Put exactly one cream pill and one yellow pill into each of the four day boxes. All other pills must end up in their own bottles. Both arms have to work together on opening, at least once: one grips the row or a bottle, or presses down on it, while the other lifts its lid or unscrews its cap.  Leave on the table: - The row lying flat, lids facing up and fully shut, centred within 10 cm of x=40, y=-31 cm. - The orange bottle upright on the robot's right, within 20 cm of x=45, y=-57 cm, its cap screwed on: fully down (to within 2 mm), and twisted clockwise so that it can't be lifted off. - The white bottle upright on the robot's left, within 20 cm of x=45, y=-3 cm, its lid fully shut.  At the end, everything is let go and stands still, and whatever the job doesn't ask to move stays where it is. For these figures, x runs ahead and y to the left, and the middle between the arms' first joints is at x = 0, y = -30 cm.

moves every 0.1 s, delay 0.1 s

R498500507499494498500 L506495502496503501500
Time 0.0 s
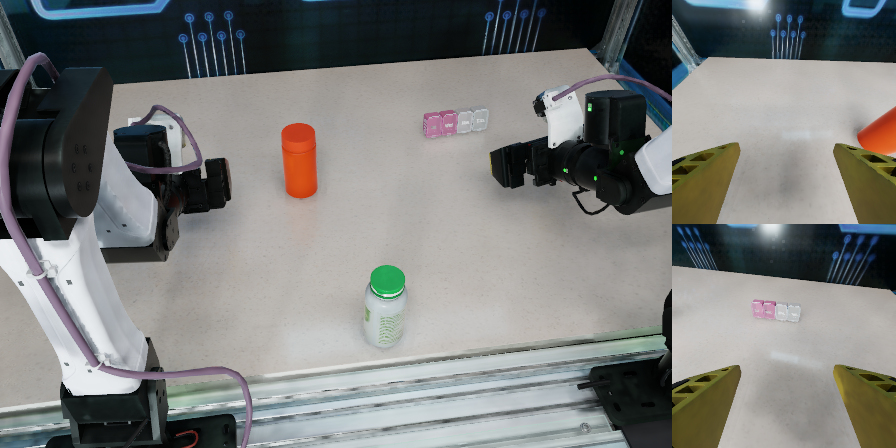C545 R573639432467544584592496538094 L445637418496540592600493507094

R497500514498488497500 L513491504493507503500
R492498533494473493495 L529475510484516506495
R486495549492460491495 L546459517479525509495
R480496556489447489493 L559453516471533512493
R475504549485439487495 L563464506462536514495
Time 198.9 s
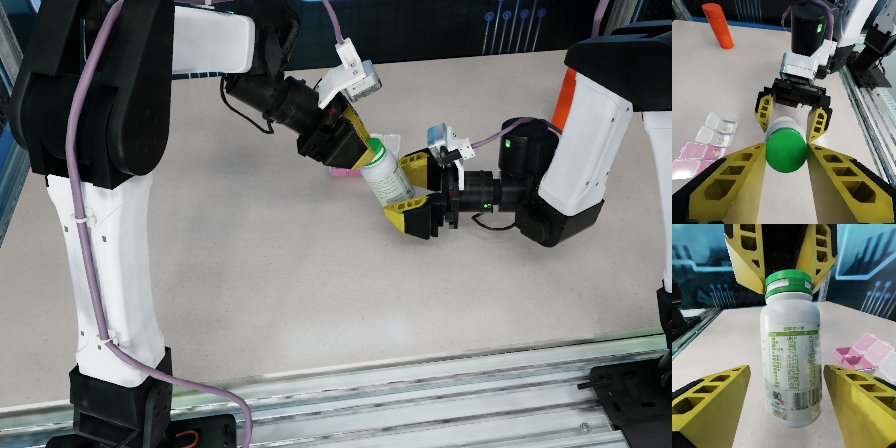C545 R518638407401510510510498599064 L513621405581559503511489401039

R500500500500499500482
R500500499500499500486
R500500499500499500486
R500500499500499500486
L500500501500500500504
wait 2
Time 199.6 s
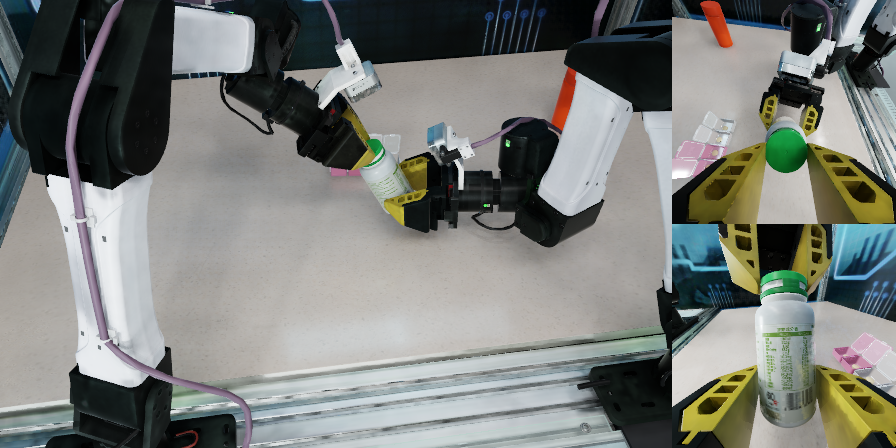C545 R518638407401510511511498599050 L513621405581559502512488401039

hold
hold
L500500501501500500514
L499501500501500500508
L494504499501500500509
L489508498
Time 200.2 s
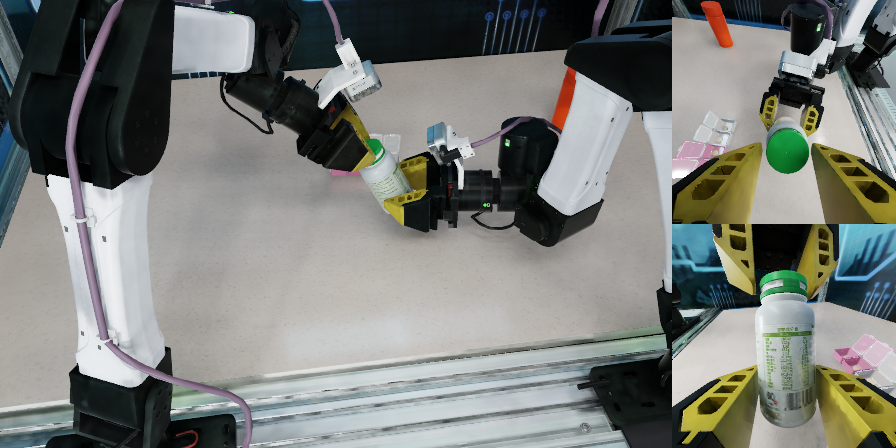C545 R517638407401510510510498599050 L513621405581559502512488401049

L483513496
L476518493
L477519491500502500492
L481516490501502499492
L490510489501503498480
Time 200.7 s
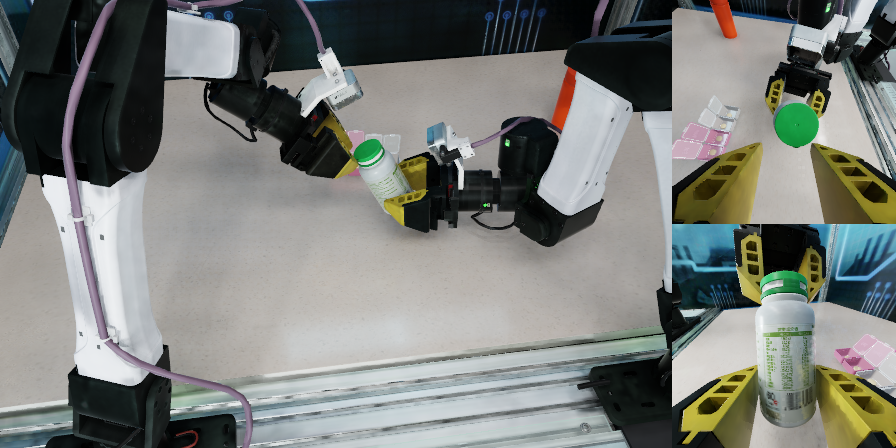C545 R517638407401510510510498600050 L507625406580560505514489402046

L495509488500504498484
L499505490501503498477
L500503491500503497485
L500504491500503497488
L500503492500503497495
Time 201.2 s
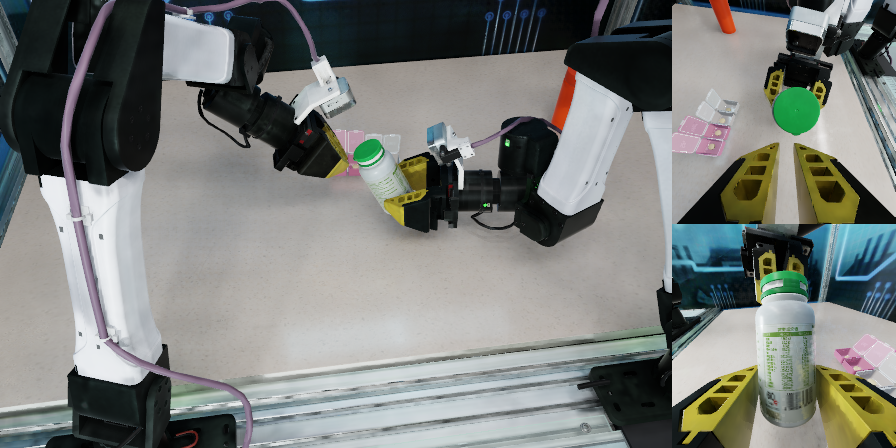C545 R517638407401510510510498600050 L505627405580560504514489402013

L500503492500502497500
L500503492500502497500
L500503492500502497500
L500501494500502498500
L500497497
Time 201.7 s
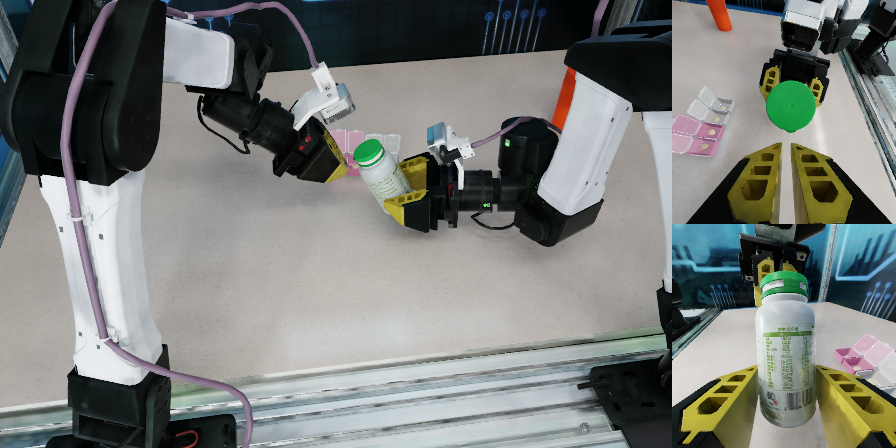C545 R517638407401510510510498600050 L505628403580560502512487402009

L500497499
L500497499
L500498499
L500498500
L499498500
hold
